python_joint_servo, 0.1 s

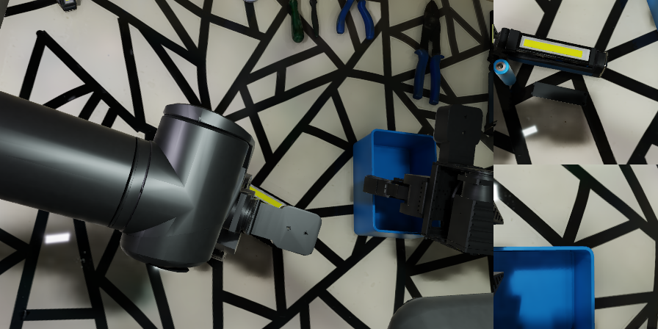R joints -33 -72 60 -149 -127 9 -84, 288 -201 126, 30 -3 -95, -10 -99 0, 42. L joints -107 44 -112 -150 68 63 -4, 244 62 133, 13 -25 -96, -92 33 -22, 70. Camera 150 204 853, 23 -22 -95, -5 -97 22
right.servo_j([-0.572, -1.255, 1.041, -2.595, -2.208, 0.150, -1.468])
right.gripper.move(0.042)
left.servo_j([-1.867, 0.773, -1.958, -2.613, 1.185, 1.108, -0.067])
left.gripper.move(0.070)

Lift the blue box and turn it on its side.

left.servo_j([-1.945, 0.964, -2.055, -2.629, 1.015, 1.010, -0.280])
